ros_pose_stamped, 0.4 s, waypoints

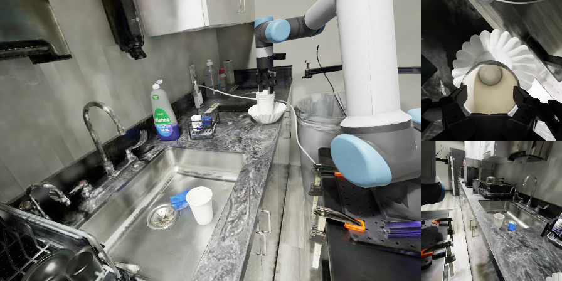R 415 -461 297, 0 1 -100, -70 71 1, 67. Camera 284 524 574, 37 -81 -46, -93 -35 -15
pose: {position: {x: 0.4150, y: -0.4605, z: 0.2965}, orientation: {x: 0.379, y: -0.925, z: -0.005, w: 0.000}}
gripper: {position: 0.0670}

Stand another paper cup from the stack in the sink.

pose: {position: {x: 0.4153, y: -0.4605, z: 0.4152}, orientation: {x: 0.380, y: -0.925, z: -0.003, w: 0.000}}
gripper: {position: 0.0672}
